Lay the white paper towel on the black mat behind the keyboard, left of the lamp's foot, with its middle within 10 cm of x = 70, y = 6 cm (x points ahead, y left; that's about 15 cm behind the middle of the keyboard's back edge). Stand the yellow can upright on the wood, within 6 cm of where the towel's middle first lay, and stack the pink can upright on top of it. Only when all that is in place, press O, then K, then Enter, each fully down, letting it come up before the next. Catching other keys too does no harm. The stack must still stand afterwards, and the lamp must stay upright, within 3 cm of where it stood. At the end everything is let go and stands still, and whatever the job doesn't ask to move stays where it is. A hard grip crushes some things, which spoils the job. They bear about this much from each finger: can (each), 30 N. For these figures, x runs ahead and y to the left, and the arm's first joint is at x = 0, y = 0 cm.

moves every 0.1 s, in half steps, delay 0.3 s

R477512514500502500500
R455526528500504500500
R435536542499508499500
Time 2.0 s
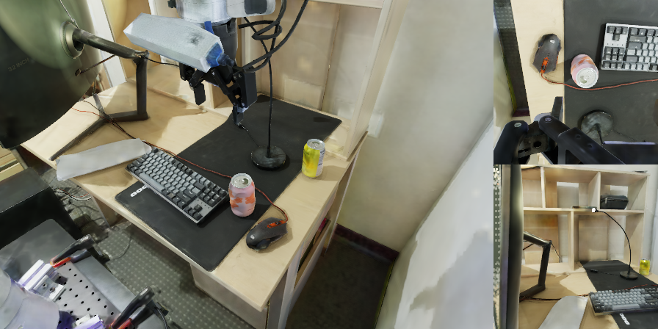C541 R489567361499599510421493560088e390484288

R422540549499510499500
R415538548500510497500
R438522531501508499500
R439520527503508497494
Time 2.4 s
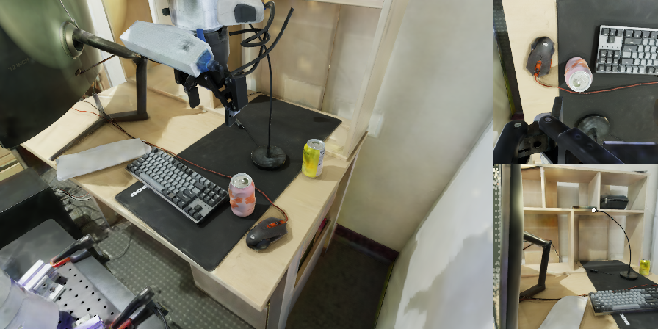C541 R483572366498600508421493562088e389484288

R438522528503510497494
R426528536503512497494
R439522529501510499500
R435524531501510499500
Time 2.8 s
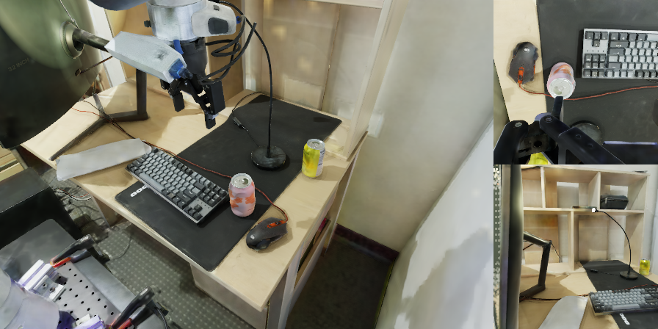C541 R474577372498600507423494564082e387484288

R435526534503510500500
R426530539503510500500
R440522531504508499500
R438524531503510497500
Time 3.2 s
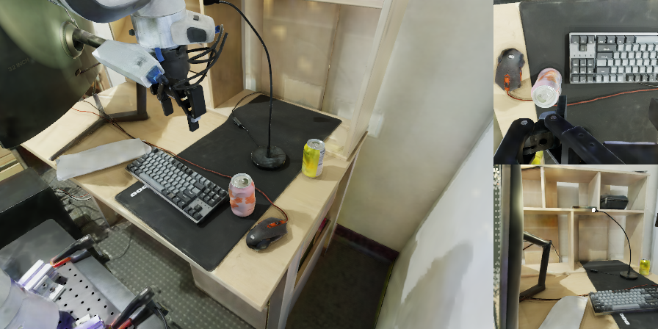C541 R465582377499600506425495566082e386484288

R435526534501510499500
R425530538503512500500
R440522531503510500500
R442526532503510500493
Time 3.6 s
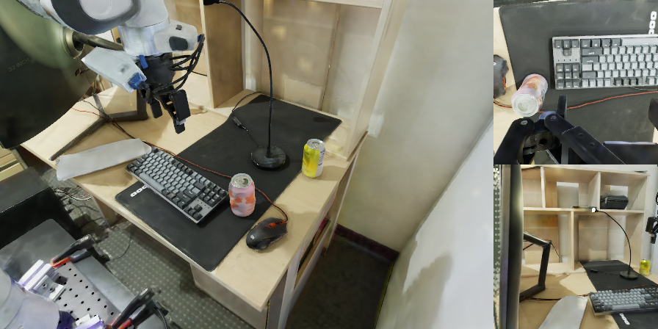C541 R456587383499600505427496569082e385484289

R439530535501510499493
R431536544500512500494
R445530535500510500500
R443532537501510501500
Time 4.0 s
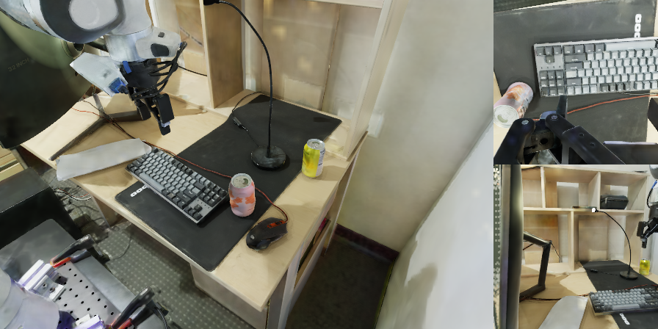C541 R447591388500600505430496571075e385484290

R442534541501510501500
R432540545501510501500
R446532537500510500500
R442534538499510501485
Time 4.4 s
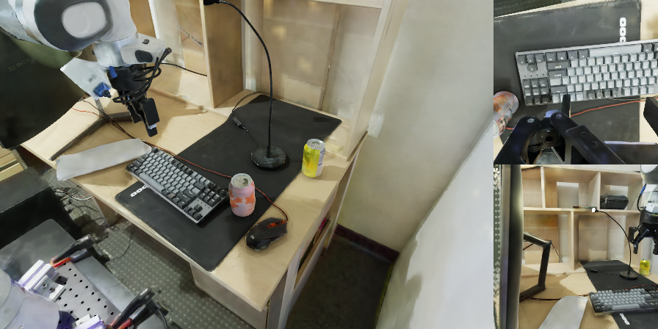C541 R437596393500600505432497573075e385484292

R442534541499510501485
R433538546499512501487
R446530539500510503500
R445532544500510503500
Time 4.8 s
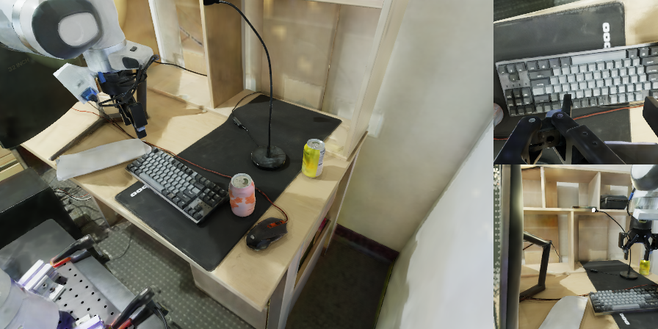C541 R428601398501600504434498575063e386483296

R442532546500510503500
R433536555499510501500
R446528545499508501500
R443530548499510501500
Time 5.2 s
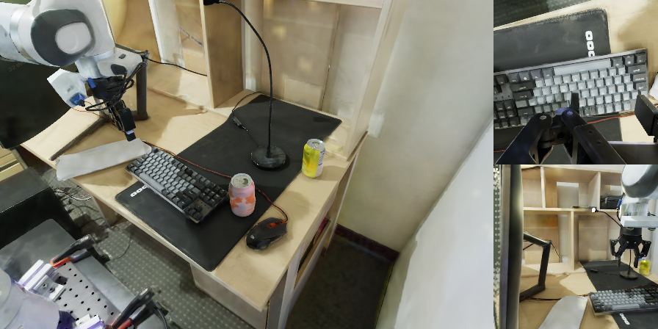C541 R420606403501600503437498577060e387483301

R445532549500510500500
R438538556499510499500
R452530545499508499500
R449532548497508500500
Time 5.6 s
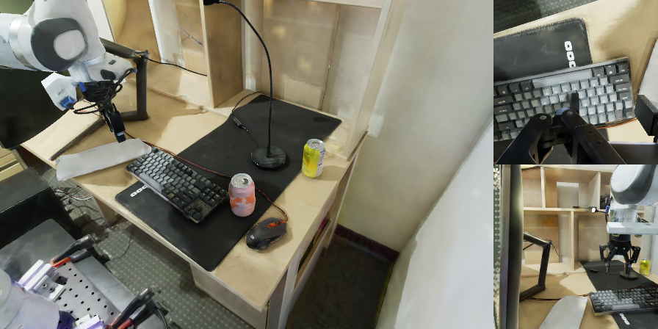C541 R410611408500600503440498580060e388484307

R446534551497508500500
R438538556499510499500
R450530546499508499500
R447534549499508499500
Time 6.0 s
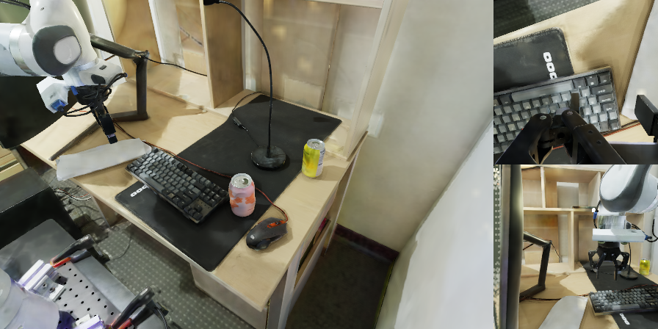C541 R402616414500600502442498582060e390485314

R450532549499508501500
R449532551500508500500
R450530546500508500500
R466522537499506499500
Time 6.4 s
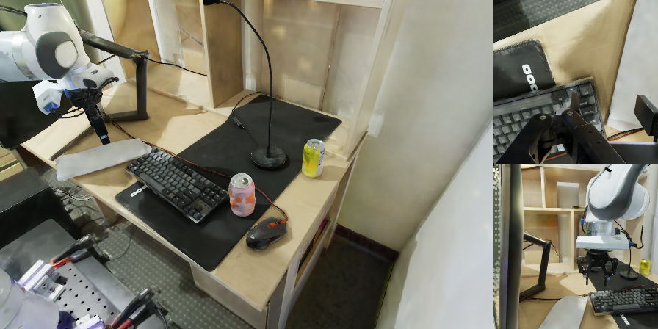C541 R393620419500600501445499583060e392487321

R472518531
R479512530499506499500
R479510527
R482510524
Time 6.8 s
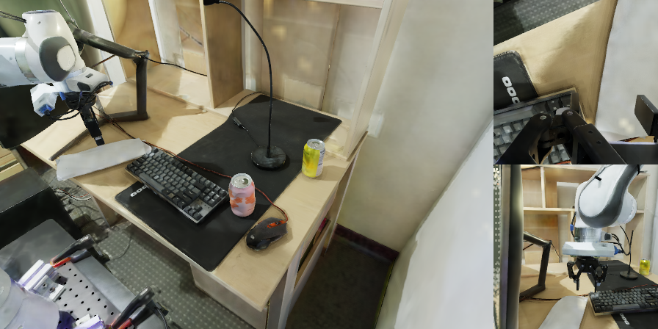C541 R386624423500600500447500585060e393489327

R482510521
R486508520
R486508520
R486508520499504499500
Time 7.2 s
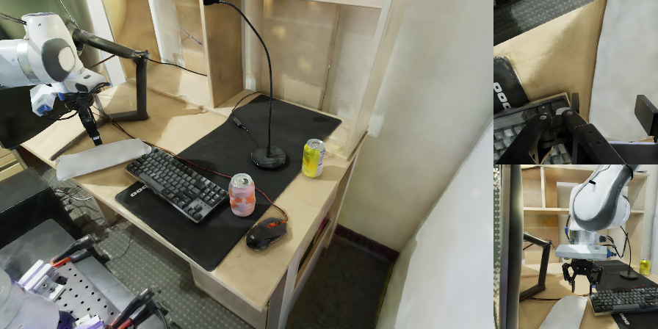C541 R383626426500600500448500585060e394490331

R489506517
R494504514
R499500510
R500498508
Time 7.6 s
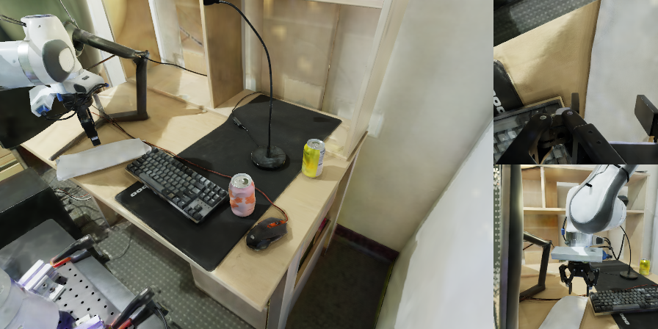C541 R381627427499600500448500586060e394491333

R501498507
R501498507
R501498504
hold
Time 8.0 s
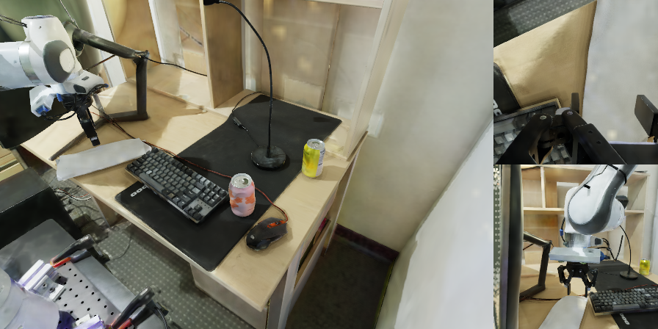C541 R381627428499600500449500586060e394492334

hold
hold
hold
hold
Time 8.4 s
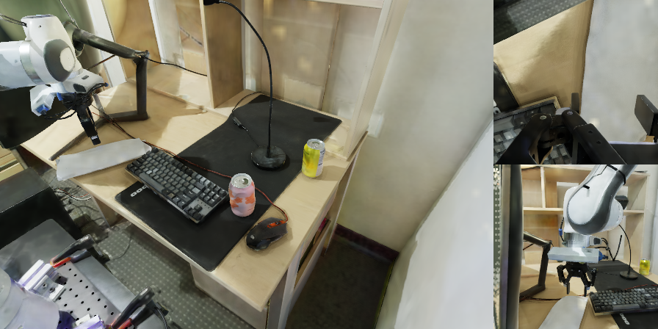C541 R381627429500600500449500586060e394492334

hold
R501526501
R501550504
R501578507
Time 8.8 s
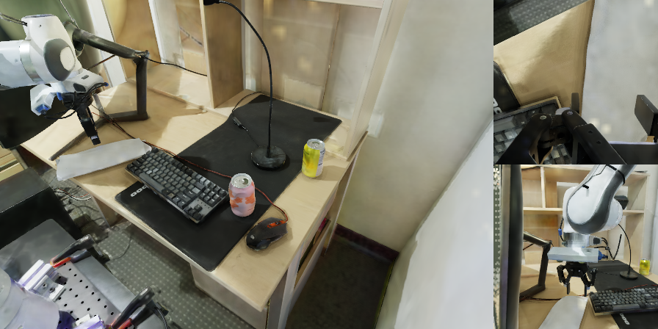C541 R381627428500600499449501586060e394492335

R500596511
R499594516
R499596516
R497596517506502503500
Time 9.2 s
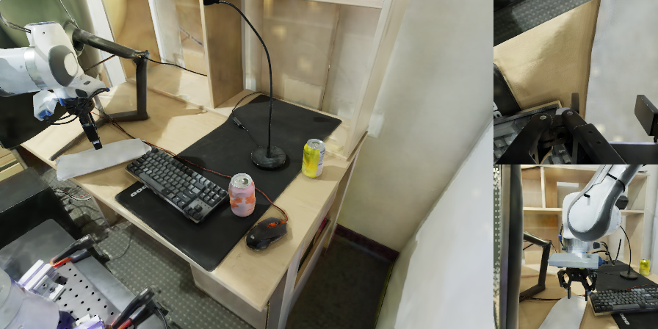C541 R381635427501600498449503586060e395495339

R497582517506502503500
R497568514506502503500
R497548514
R499532513507500501500
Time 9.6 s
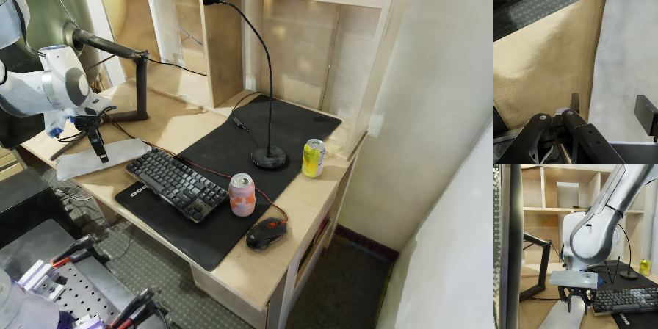C541 R382649428501600497450503586060e397501347

R499520513506500500500
R500516511
R499516510
R499520510
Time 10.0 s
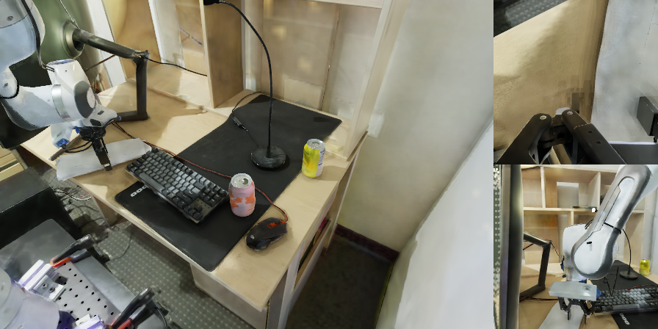C541 R381655428501600497450503586060e397504352

R499518510
R499518510
R499518507506500503460
R499518507506500503460
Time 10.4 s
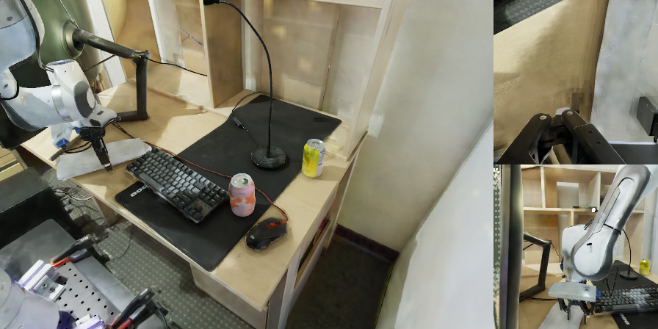C541 R381655428501600498450503586060e397505352

R499518507504500504460
R504520499501500501460
R506522492500500503461
R503522492500500503470
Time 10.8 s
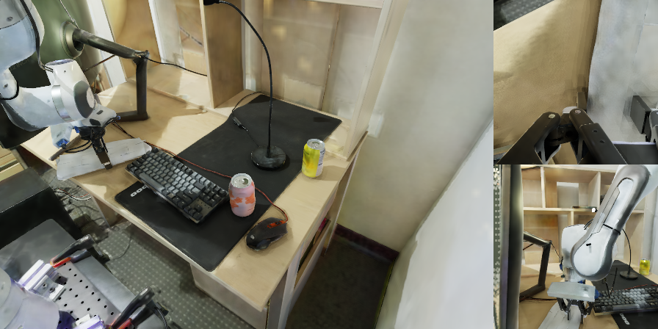C541 R381654430501600500449501586039e397505352

R503522492500500503470
R503522492500500503470
R503522492
R503522492
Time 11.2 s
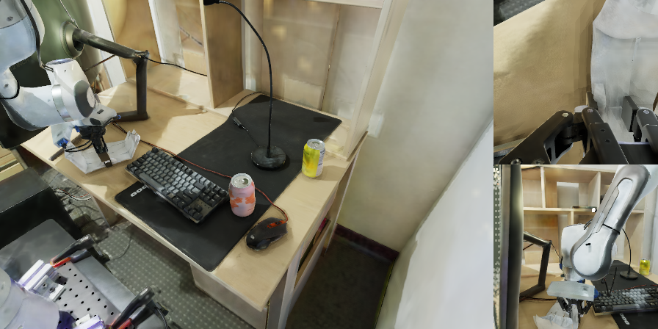C541 R381654431501600500450501586030e397505352

R503522492
R503522492
R503508489
R503492486
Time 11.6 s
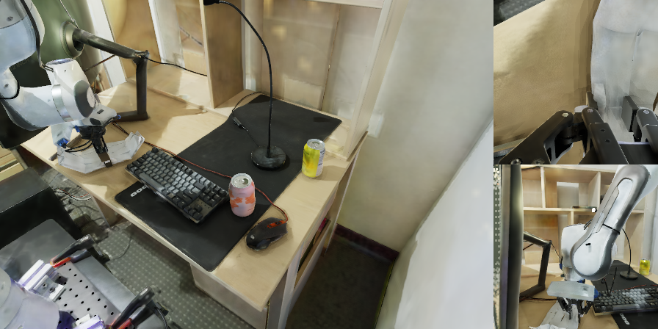C541 R381654431501600500450501586030e397505352

R503462486
R503432486
R503402486
R504380484
R506380480
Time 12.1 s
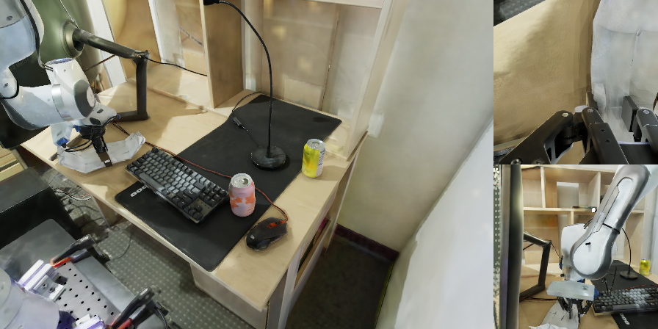C541 R381653431501600500450501587030e396503351

R506390477
R506424472
R506456472
R504480473
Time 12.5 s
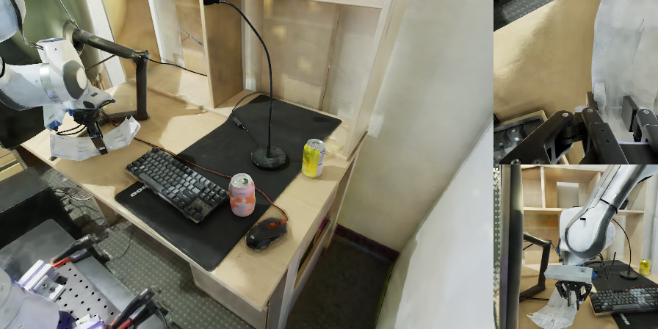C541 R381638432501600500451501587030e395498344

R504492476
R504494479
R504492482
R504490484
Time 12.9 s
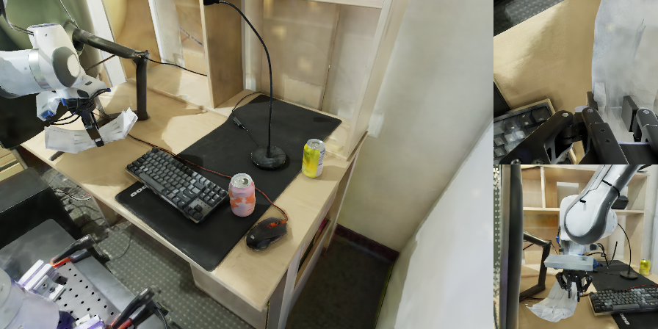C541 R381633431502600500451501587030e395495339

R501490490
R500492494
R497496500
hold
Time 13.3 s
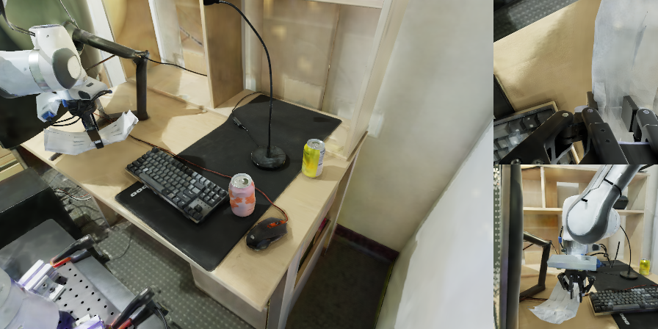C541 R382633429500600499450501587030e395494338

R499502504
R500504506
R500504506
R500504506
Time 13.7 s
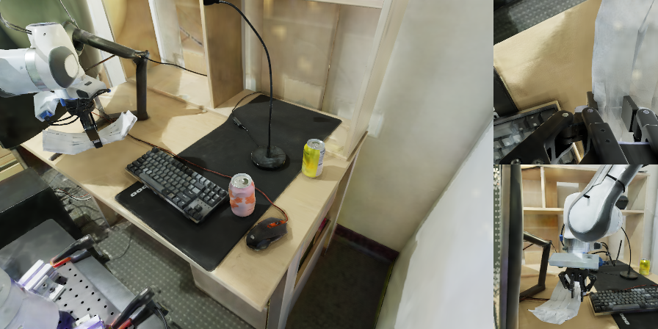C541 R381632428500600499449500586030e394493337

R501504504
R500504503
R500504503
R500504503
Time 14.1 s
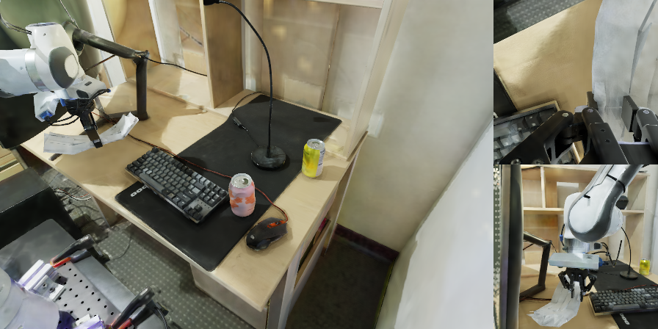C541 R381632428500600500449500586030e394493336

R500504503
R500504503
R500504503
R500504503
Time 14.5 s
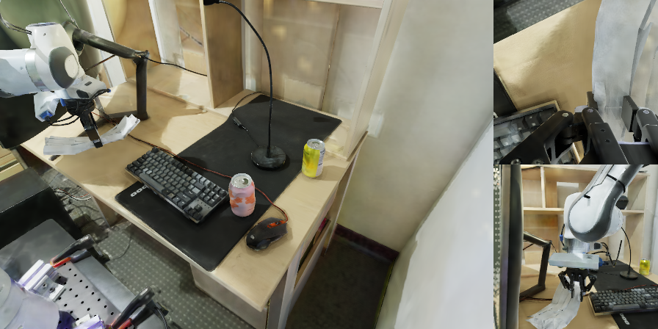C541 R381632428500600500450500586030e394493337

hold
hold
hold
R499498504
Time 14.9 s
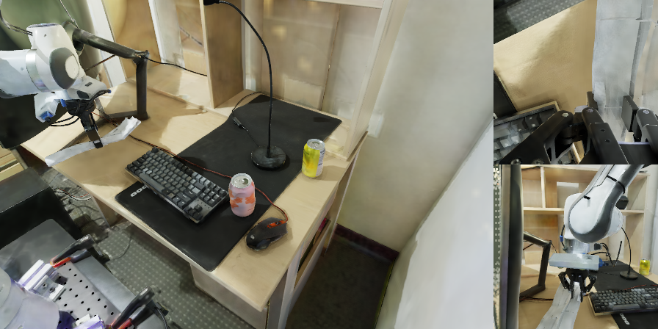C541 R381632428500600500450500586030e395493337

R499498504
hold
hold
hold
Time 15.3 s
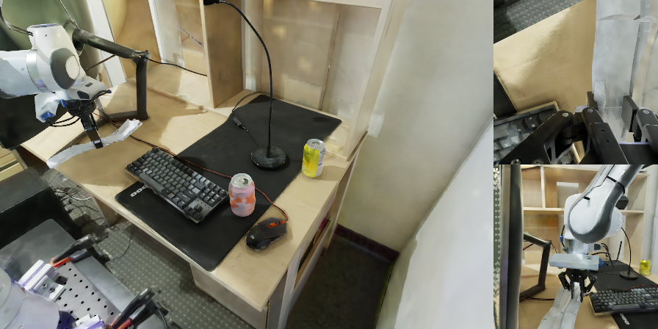C541 R381632429500600500450500586030e395494337

hold
R518486518500496497490
R537472537501492496490
R538474536501490496490
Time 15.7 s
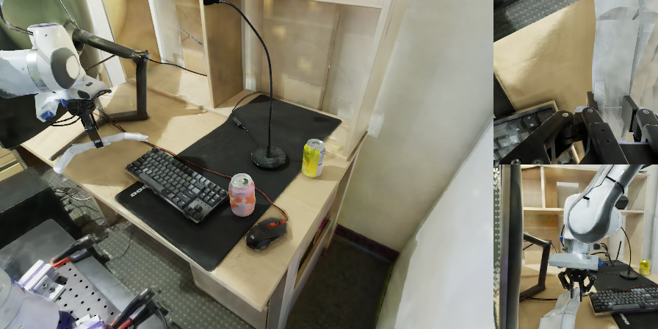C541 R381632429499600500450500586030e395494337

R549468541500488494490
R554466546500486494490
R562462554500484494490
R554470543500488494490
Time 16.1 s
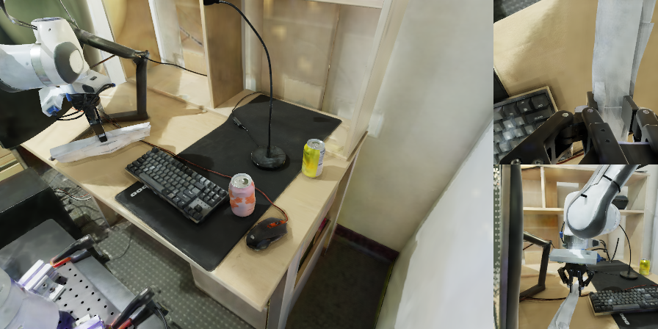C541 R385629435500600503447498585030e395494338

R556470546499486493490
R559470548499486493490
R565466557499484493490
R555474547499486496490
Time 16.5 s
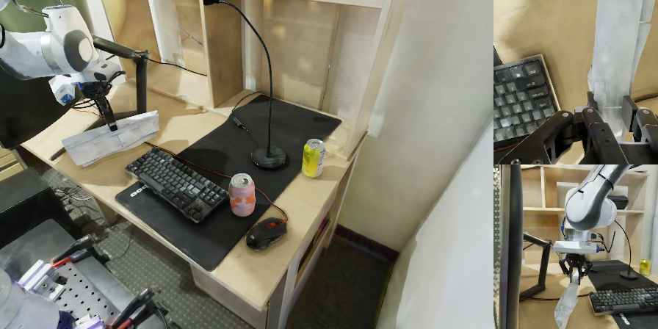C541 R393623442502600505442497582030e397495339

R559476548499486496490
R562478551500486494490
R569476558499484493490
R558480547499486493490
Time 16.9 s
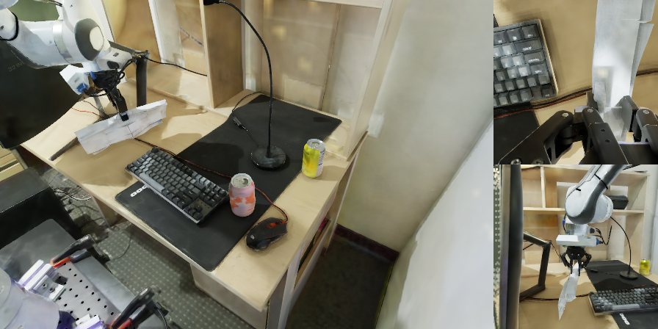C541 R401619450503600506437497578030e399496341

R561484550499486493490
R565486551500484494490
R573486560500482494490
R562488548500486494490
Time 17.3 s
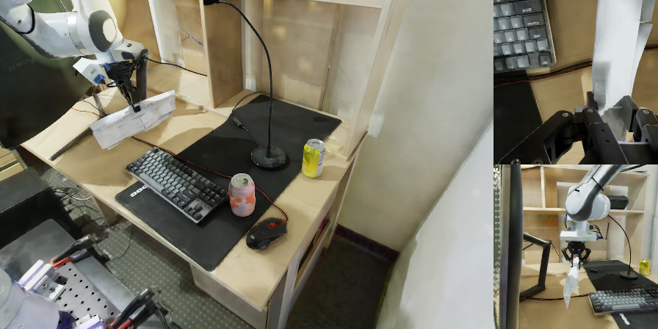C541 R409615458505600508432497574030e402499344

R566494550500486494490
R568498551500484494490
R576498557499482493490
R563498547499486493490
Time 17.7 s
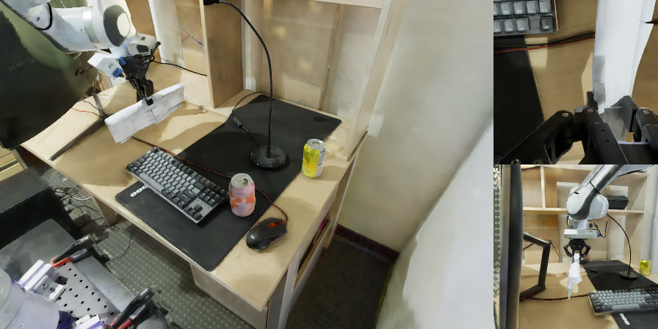C541 R418613465506599511428497569030e405503348

R572502541500486494490
R579508537500484494490
R589510536501480493490
R576508529500484494490
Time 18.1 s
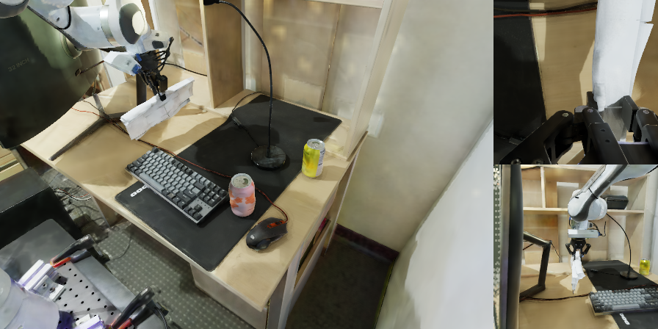C541 R428614472508599512423498564030e409507352

R576514514500488494490
R579518503500492497490
R586522493500494497490
R571516495
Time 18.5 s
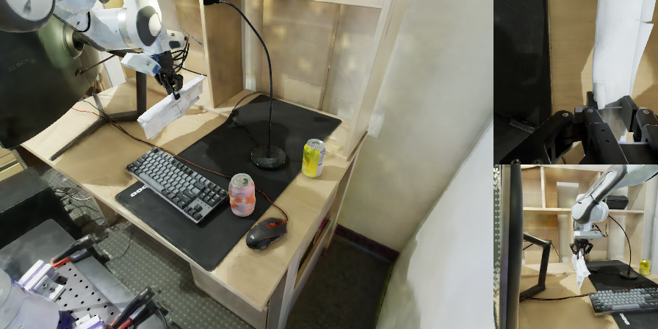C541 R439615476509599514419499558030e413511355

R569520485
R565524475
R568530464
R554524466
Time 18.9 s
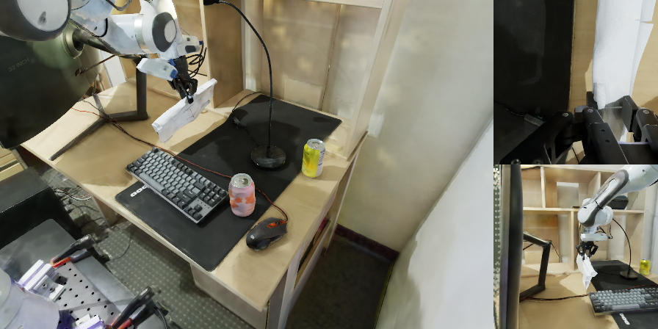C541 R451619473509599513418500557030e417514355

R553528459
R554528455
R560534449
R547526456
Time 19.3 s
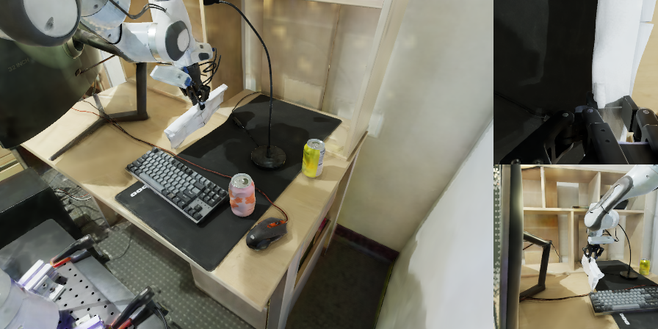C541 R461623469510599513418501557030e421515354

R548530458
R548534458500498503490
R547536459
R554544458497498506490
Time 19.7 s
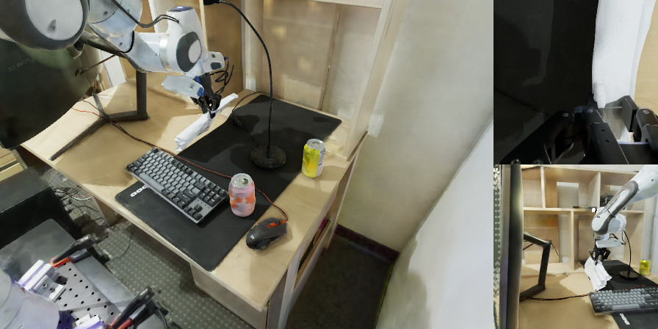C541 R470628463510599513418501557030e424515353

R558550459497498506490
R552546465497498506490
R552552473497498506490
R545554483497498506490
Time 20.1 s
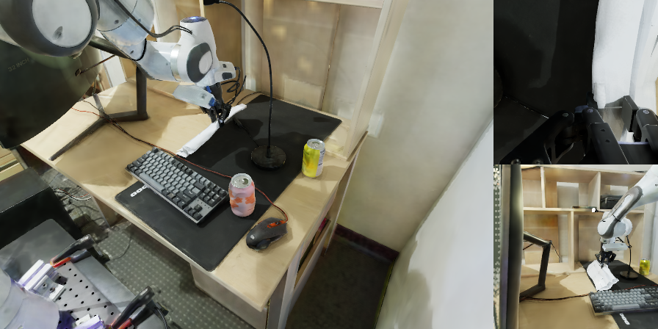C541 R478635456508599510418501557030e428517352

R537548492497498506490
R528546497494498506490
R523540500494500506490
R517534500494500506490
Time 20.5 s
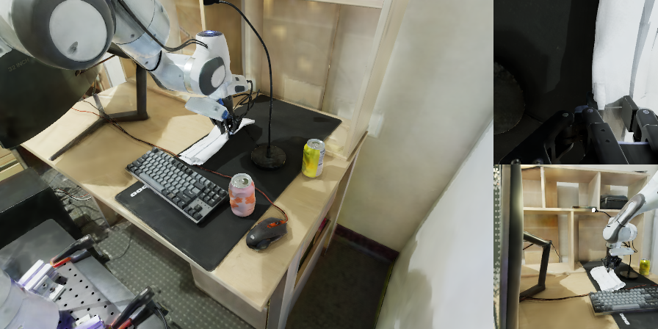C541 R485643450506600508417501556029e432522352

R516528501494500506490
R511520500496498504490
R510516501
R506514500
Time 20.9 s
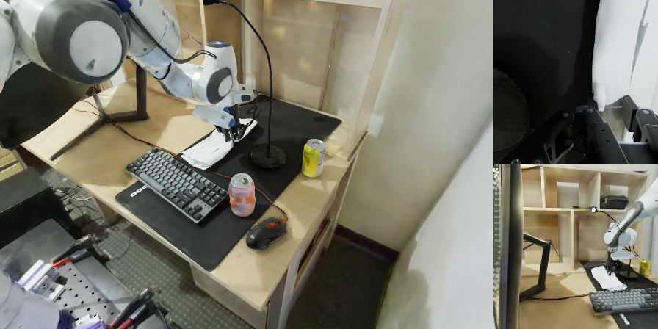C541 R488650450505600505418501557029e435527354

R506514500
R504510499
R504510499
R504512499
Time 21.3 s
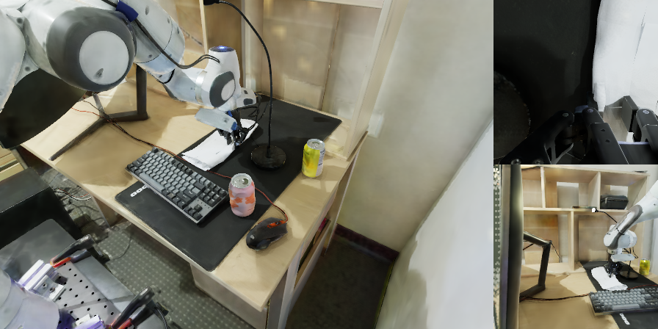C541 R489652450504600504417501556029e436529355

R503512497500500503520
R503510497500500503520
R503510497500500503520
R500508500500500503515
